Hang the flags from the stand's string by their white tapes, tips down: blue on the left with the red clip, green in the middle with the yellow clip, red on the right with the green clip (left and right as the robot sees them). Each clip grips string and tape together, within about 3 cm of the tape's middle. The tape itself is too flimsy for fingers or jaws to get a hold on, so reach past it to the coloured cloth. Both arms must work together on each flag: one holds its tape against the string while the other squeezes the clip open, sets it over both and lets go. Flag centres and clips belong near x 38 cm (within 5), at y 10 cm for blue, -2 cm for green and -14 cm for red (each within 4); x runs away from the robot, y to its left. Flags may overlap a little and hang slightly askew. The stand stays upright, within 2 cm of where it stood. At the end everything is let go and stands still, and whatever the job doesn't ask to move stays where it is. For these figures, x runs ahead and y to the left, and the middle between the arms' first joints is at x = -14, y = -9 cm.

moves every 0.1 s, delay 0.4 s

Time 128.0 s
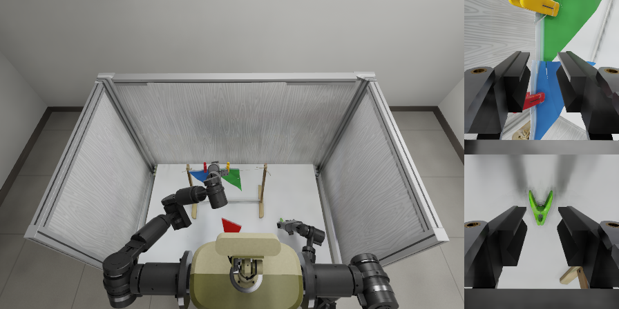C556 R573875375491591541402500480038e572795269 L480768402499581558513558420024e434749353

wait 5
R500509502e501501501
R500525504500501500500e501501504
R500528504e500501505
R500514502e500500502
R500502501
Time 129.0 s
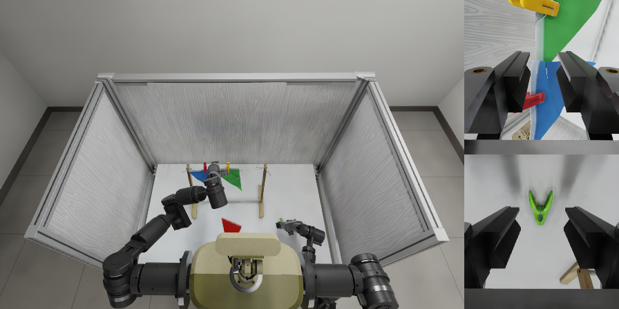C556 R573877375491591541402500480040e572795269 L480768402499581558513558420024e434749353

hold
hold
hold
R500500500500501500473
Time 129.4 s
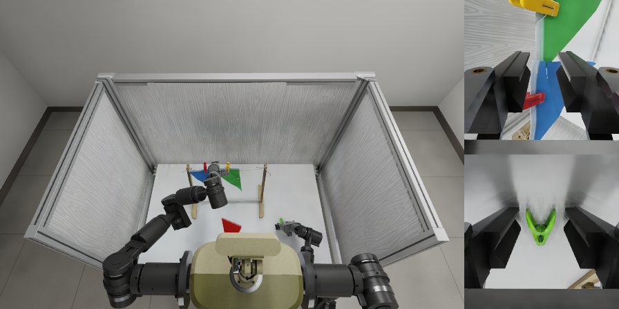C556 R573884376492591541402500480040e572795271 L480768402499581558513558420024e434749353

R500500500500501500473
R499500500500500501481
R499500500
hold
hold
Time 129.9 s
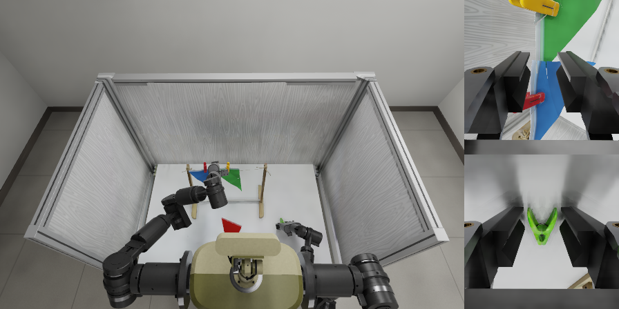C556 R573883377492591542402501481015e572795271 L480768402499581558513558420024e434749353

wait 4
L505523493493504503500e501506497
L516575474479514510500e501520491
L520611453468520513500e502530486
L514591453472516509500e502525487
L506540476487507503500e501511494
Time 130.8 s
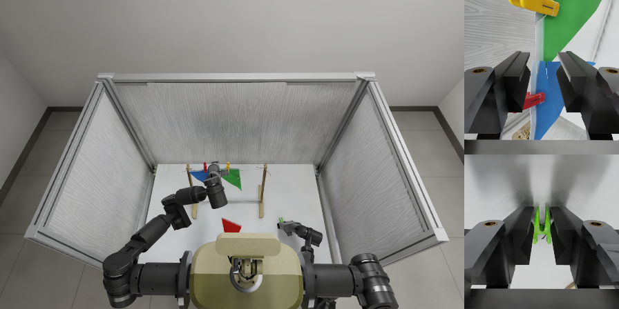C556 R573883377492590542402500481015e572795271 L480772401498583555510555417024e434752352

L502507495
hold
hold
hold
